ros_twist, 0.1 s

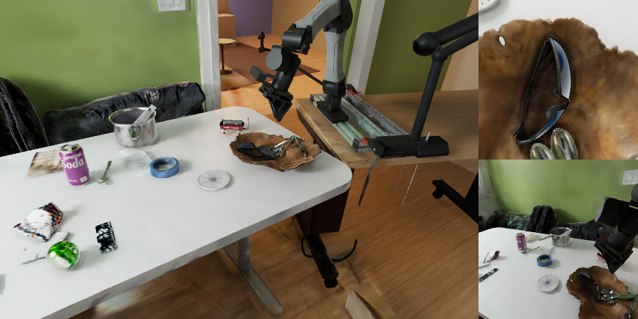R 299 234 152, 38 2 -92, 7 -100 1, 24. Camera 566 1168 566, -12 -85 -52, -99 14 0

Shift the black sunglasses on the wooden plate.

twist: {linear: {x: 0.084, y: 0.025, z: -0.054}, angular: {x: -0.47, y: -0.37, z: 0.09}}
gripper: {position: 0.021}
